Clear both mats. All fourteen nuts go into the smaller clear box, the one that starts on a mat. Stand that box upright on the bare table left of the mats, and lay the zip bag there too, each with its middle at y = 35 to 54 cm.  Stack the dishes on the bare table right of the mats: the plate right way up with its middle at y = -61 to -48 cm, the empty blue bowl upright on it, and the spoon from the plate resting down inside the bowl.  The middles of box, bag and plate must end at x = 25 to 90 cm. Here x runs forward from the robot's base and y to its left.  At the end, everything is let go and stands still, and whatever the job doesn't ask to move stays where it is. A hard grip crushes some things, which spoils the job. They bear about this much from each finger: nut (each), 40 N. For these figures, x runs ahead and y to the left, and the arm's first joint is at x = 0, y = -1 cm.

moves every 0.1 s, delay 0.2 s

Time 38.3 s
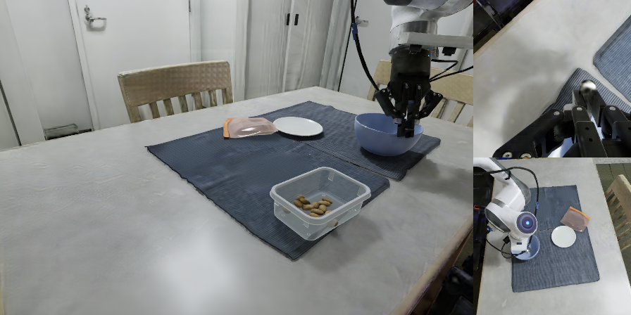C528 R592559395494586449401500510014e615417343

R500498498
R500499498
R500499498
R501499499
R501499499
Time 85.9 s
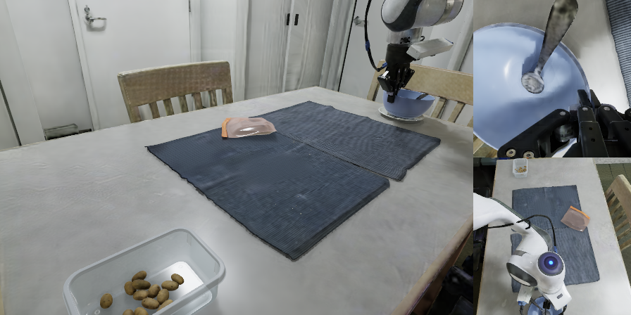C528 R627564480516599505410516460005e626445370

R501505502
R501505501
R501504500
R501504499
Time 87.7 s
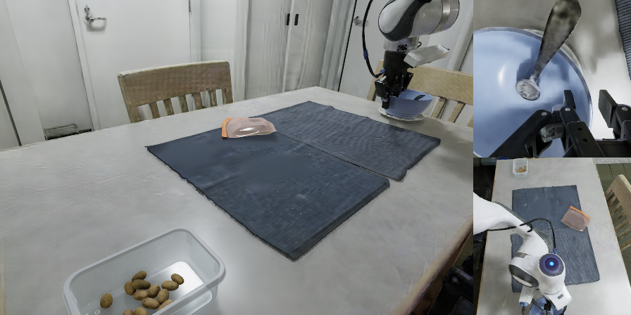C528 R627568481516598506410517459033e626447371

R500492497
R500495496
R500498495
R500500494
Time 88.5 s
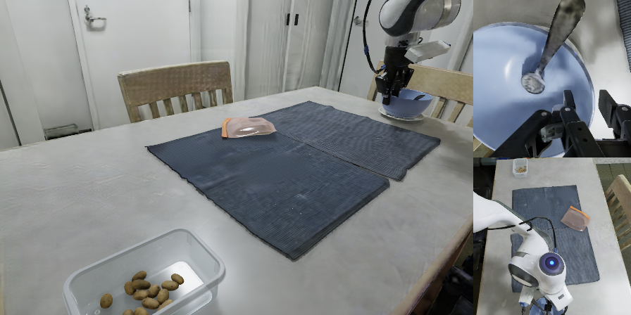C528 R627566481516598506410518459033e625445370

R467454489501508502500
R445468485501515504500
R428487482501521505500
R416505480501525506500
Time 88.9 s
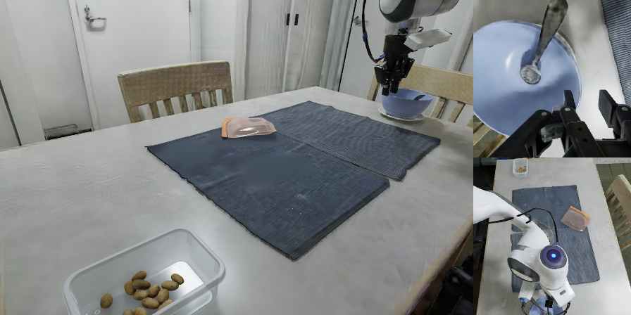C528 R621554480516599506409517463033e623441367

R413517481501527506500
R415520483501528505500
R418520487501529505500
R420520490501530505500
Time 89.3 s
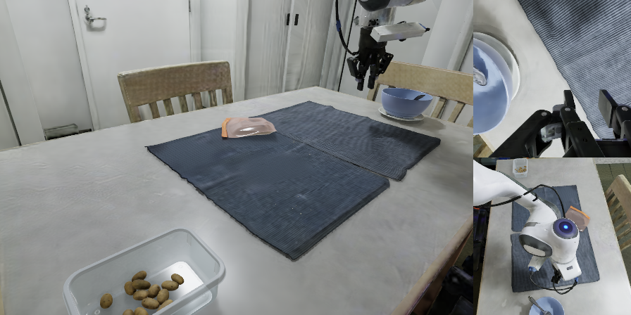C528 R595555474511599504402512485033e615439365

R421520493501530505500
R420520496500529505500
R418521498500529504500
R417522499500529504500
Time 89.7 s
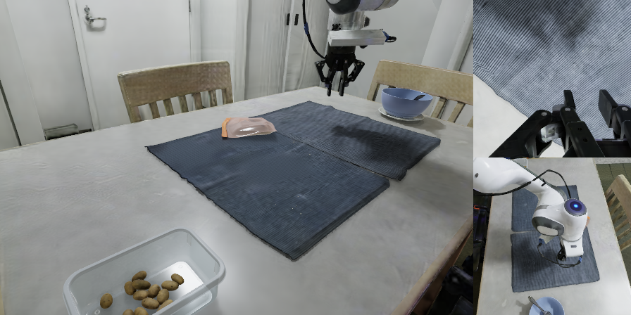C528 R571559468507600502401507511033e606442364

R416522500500529504500
R415523500500529504500
R416522500500529503500
R429520502500525502500
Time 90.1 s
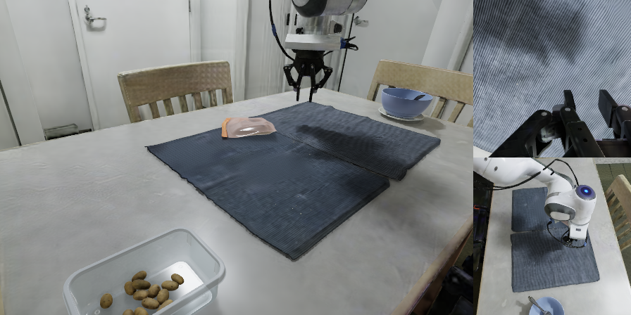C528 R544564463502600499408502540033e595451365

R441518504500520502500
R462515508501514502500
R478511510501509501500
R489509511501506501500
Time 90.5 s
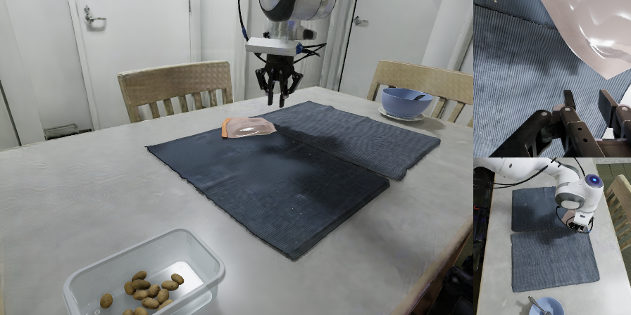C528 R529567461500600498416501554033e589458365

R493506509501504500500
R492506507500503500500
R492506505500503500500
R491505505
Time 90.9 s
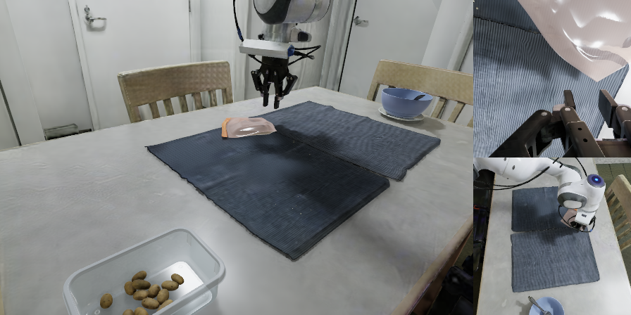C528 R529567462500600498417501556033e587462365

R492502506
R494498505
R497496504
R500495503
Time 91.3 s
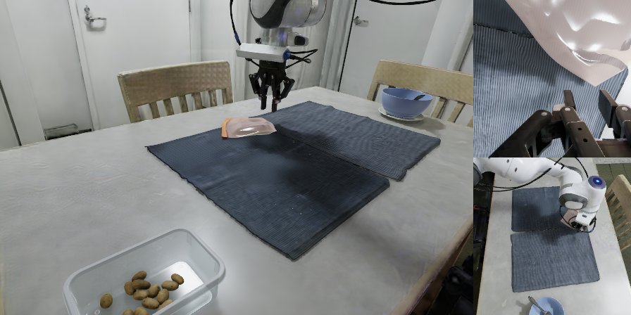C528 R527570463500600499418501558033e586465366

R502497501
R502499500
R502500499
R502500498
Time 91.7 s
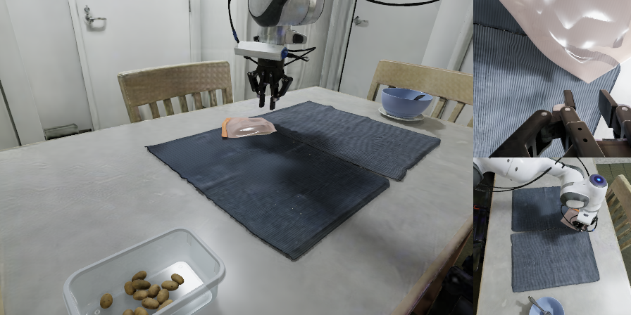C528 R526569464500600499419501558033e585466366

R502500498
R502500498
R502500498
R502500498
R501500498
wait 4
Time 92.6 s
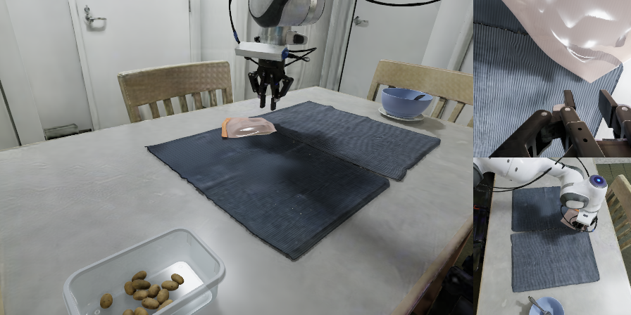C528 R527569464501600499419501558033e586466366

R499498499
R498508500500500501540
R498519500500500501540
R497526501500500501540
R496532504501500501536
R495531506502500502528
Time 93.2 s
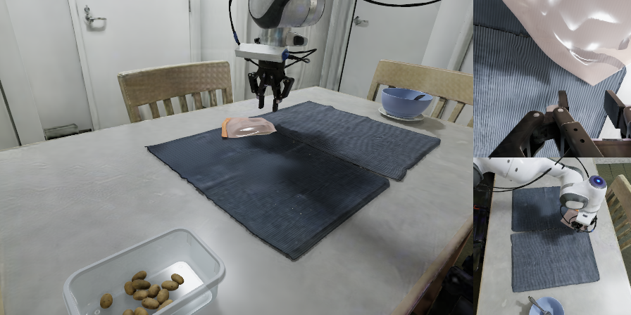C528 R527571463501600498419502558053e585467366

R494528509502500502519
R493519510502500502510
R493512511503500502500
R492507512503500502500
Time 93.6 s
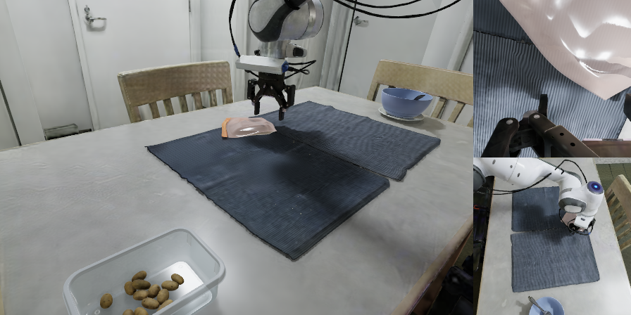C528 R528579461502600496419503558081e585469366

R492505511503500502500
R492505511503500502500
R493506510502500502500
R493505509
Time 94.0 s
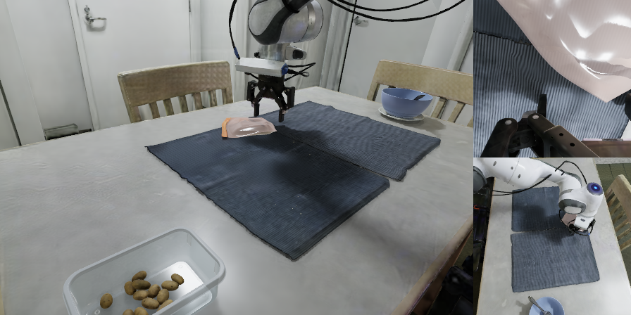C528 R528579462501600497419503558081e585471366

R494504508
R496501506
R498499504
R499498502
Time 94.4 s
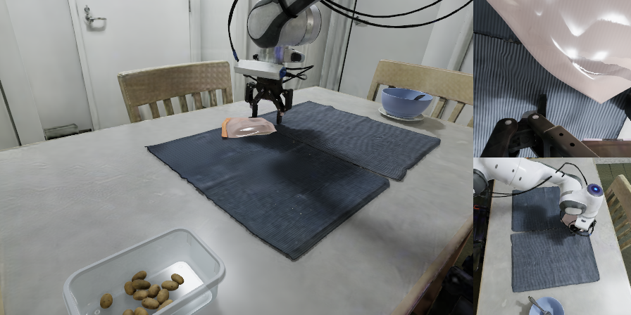C528 R526581464500600498419501558081e585474367

R500497500
R500498498
R501499497
R502500497
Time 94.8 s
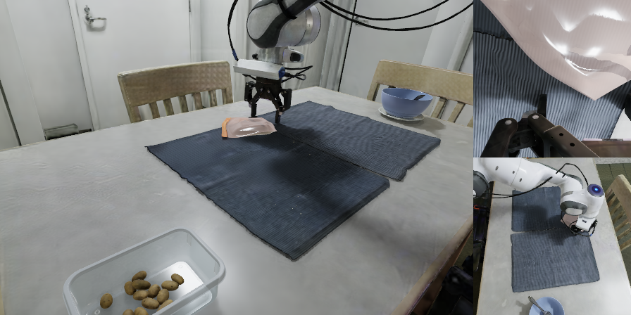C528 R526580465499600499419500558081e585475367

R502500497
R502500497
R502500497
R502500497
R502500497
R495500493
R487499488
R478498483
R471498478
R466498474
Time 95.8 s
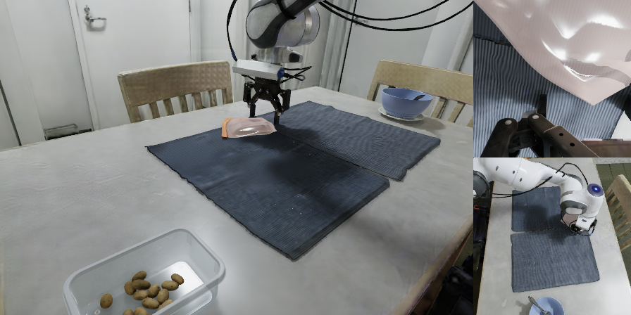C528 R523581463499600499418500557081e584475366

R463498471
R463498470
R464498469
R465498469
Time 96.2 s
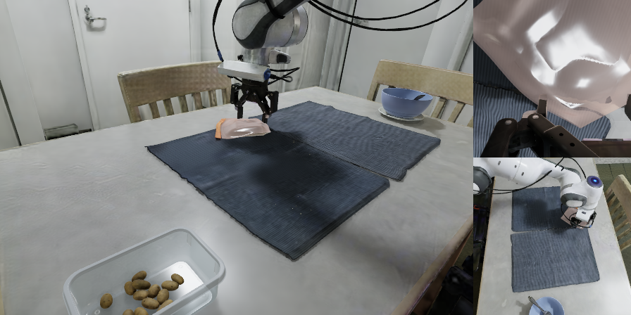C528 R512580455498600498417500556081e580475364

R466498469
R467498468
R468498468
R469498467
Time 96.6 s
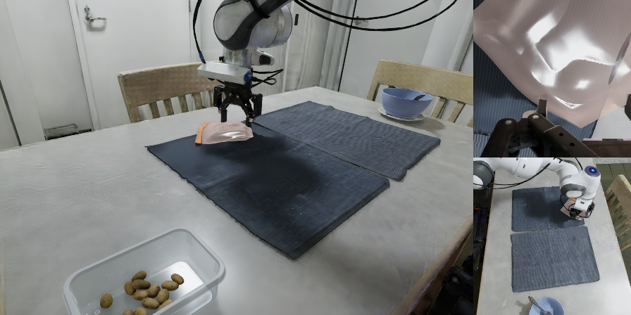C528 R500580446498600498417500556081e575475360

R469498466
R470498466
R470498465
R471498465501502498500
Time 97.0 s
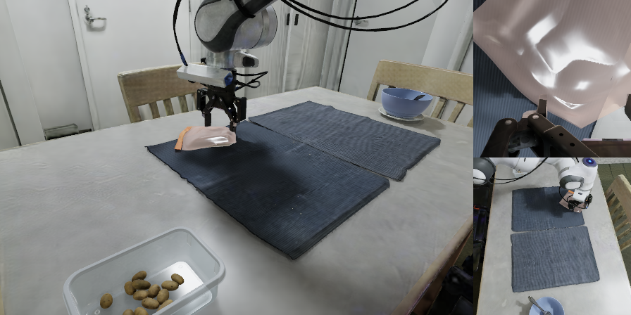C528 R490580436498600498417499556081e571475356

R472499464501502498500
R473499464501502498500
R474499463501502498500
R474498463502502498500
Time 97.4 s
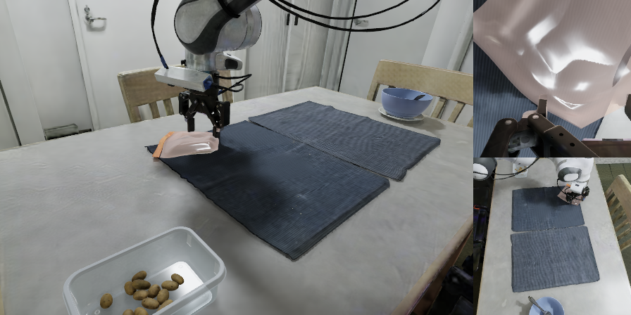C528 R480580426498600498417500557081e567475351

R475498463502502498500
R475498462502502498500
R476497463502502498500
R477497462502502498500
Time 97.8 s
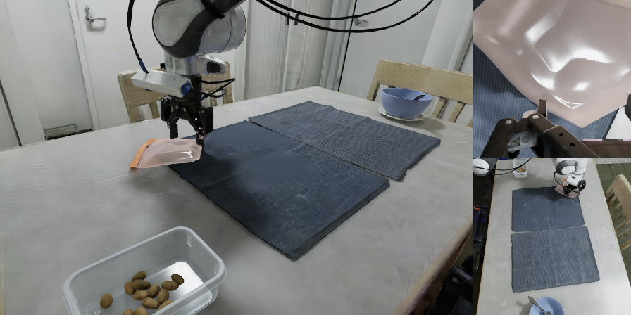C528 R470581412498600497418500557081e562475346

R478497462502502498500
R479498462502501498500
R479498461502501498500
R480499461502502498500
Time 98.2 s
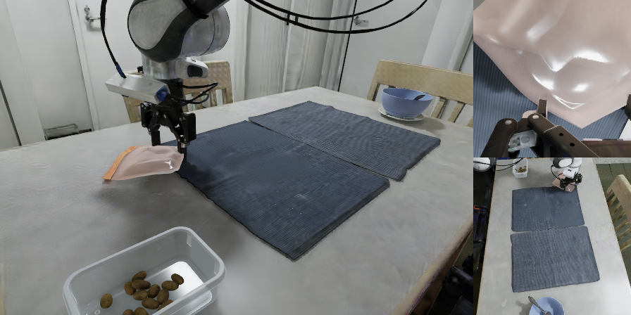C528 R462581402498600497418500557081e559475342

R481500460502502498500
R482500460502502497500
R482501460502502497500
R483501460503502498500
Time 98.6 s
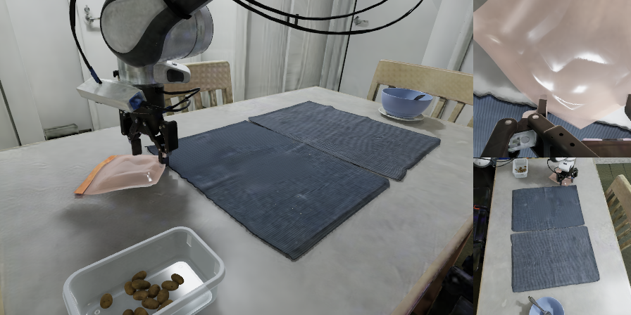C528 R455581389498600497418500557081e556475336

R483501460503501498500
R484501462503501498500
R486500465503501498500
R490500473503502498500
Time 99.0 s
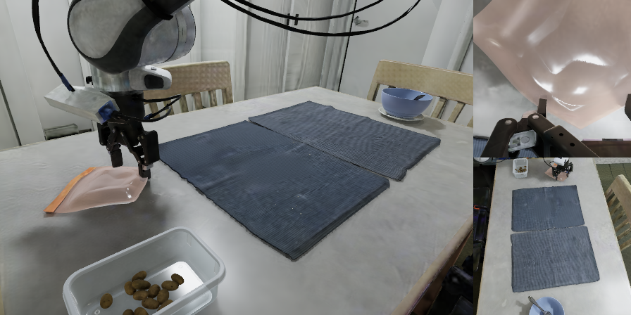C528 R449581376498600497417501556081e554475331

R493500479503502498500
R496498489503502498500
R499495495503502498500
R501489500503502498500
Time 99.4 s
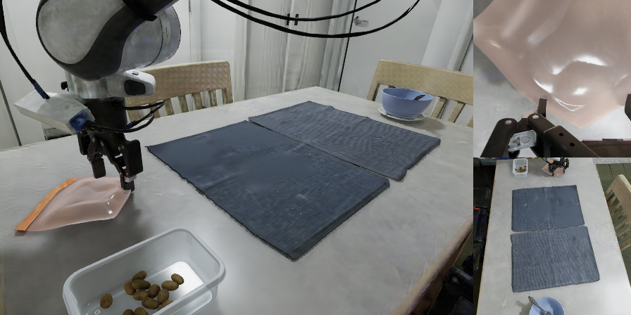C528 R446581367498600497418501557081e552475328

R501483502503501498500
R502467502503501498500
R503452502503501498500
R504440501503501498500
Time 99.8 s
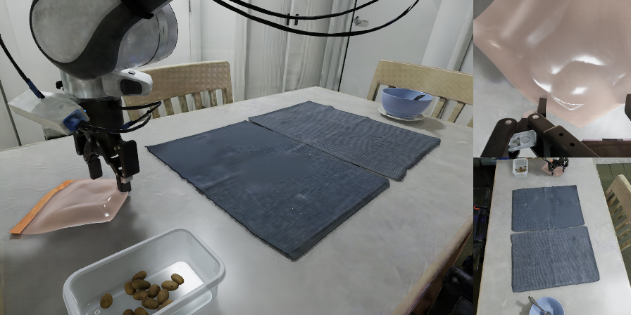C528 R445579367498600497418500557081e553473327

R506433500503501497500
R509439499502501497500
R510447499502501497500
R510467499502501497500
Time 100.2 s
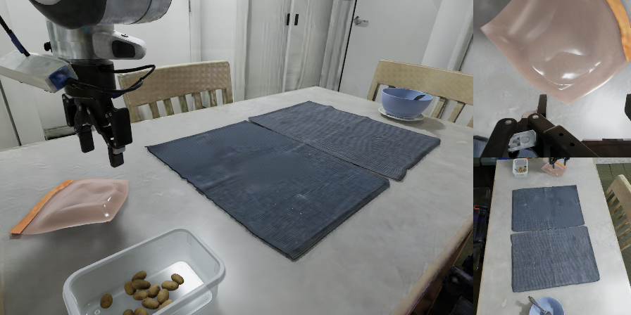C528 R443562368497600497418499557081e554466327

R510484499502501496500
R509495499502501497500
R508500499503501497500
R507499500503501497500
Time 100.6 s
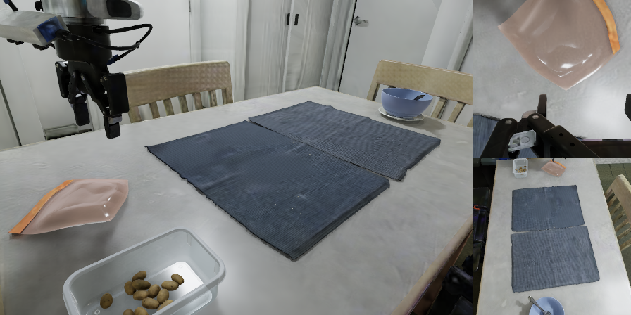C528 R444554367498600497418500557081e555461326

R505497500503501498500
R504496500502502498500
R503496500
R503497500
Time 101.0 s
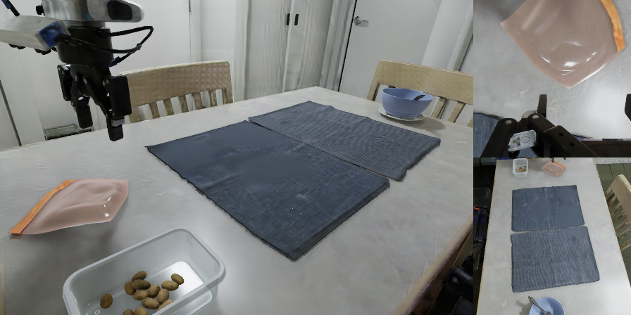C528 R445554367499600498418500557081e555460326

R502498500
hold
hold
hold
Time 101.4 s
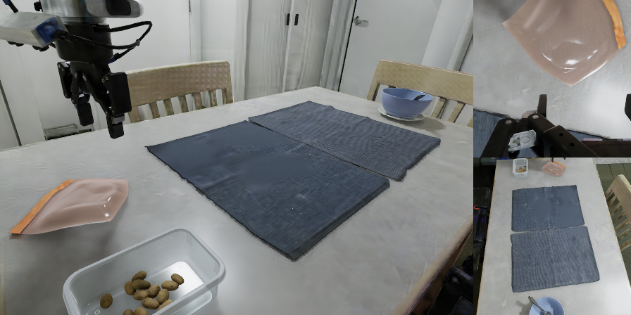C528 R446553367500600499419501558081e555460326

hold
hold
hold
hold
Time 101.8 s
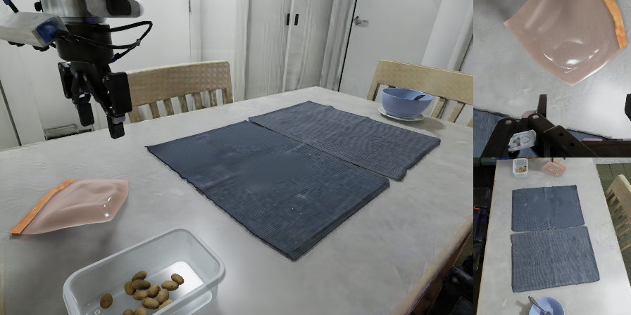C528 R446553367500600499419501558081e555459326

hold
hold
hold
hold
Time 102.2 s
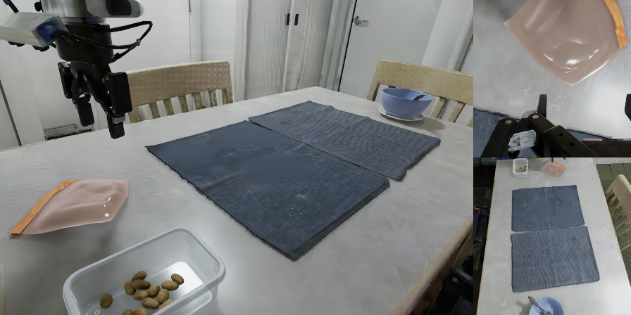C528 R446553367500600499419501558081e555459326

hold
hold
hold
hold
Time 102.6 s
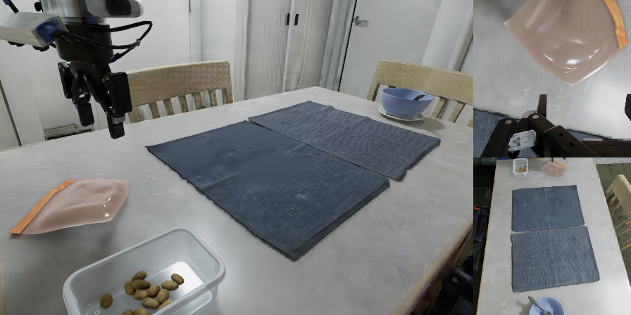C528 R446553367500600499419501558081e555459326

done
